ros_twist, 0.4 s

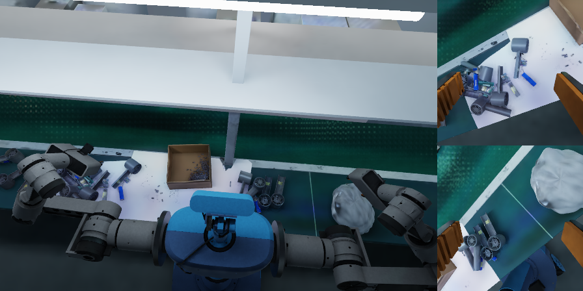R 222 -457 385, 49 -4 -87, -64 -69 -33, 68. L 243 483 384, 53 1 -84, -38 -89 -25, 68. Camera -178 -2 1203, 54 4 -84, 9 -100 1

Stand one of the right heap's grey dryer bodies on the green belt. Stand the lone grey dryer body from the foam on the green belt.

right_twist: {linear: {x: 0.045, y: 0.209, z: -0.120}, angular: {x: -0.61, y: 0.44, z: -1.02}}
right_gripper: {position: 0.068}
left_twist: {linear: {x: 0.107, y: -0.047, z: -0.149}, angular: {x: -0.06, y: 0.23, z: 1.52}}
left_gripper: {position: 0.068}
